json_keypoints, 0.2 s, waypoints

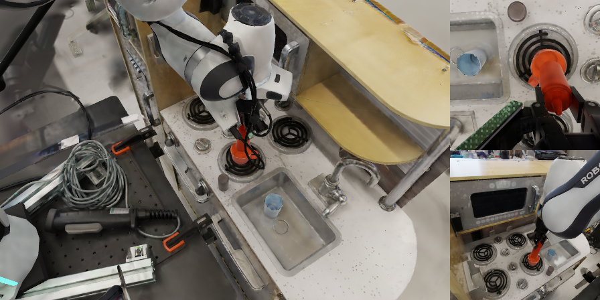R 563 46 150, 0 0 -100, -1 100 0, 32. Camera 266 -373 883, 26 46 -85, 87 -50 0
{"arm": {"points": [562.8, 46.0, 269.5, 563.5, 20.0, 149.6, 562.8, 71.9, 149.5]}}

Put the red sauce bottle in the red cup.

{"arm": {"points": [563.1, 44.9, 253.2, 563.5, 34.5, 133.2, 563.3, 55.1, 133.2]}}
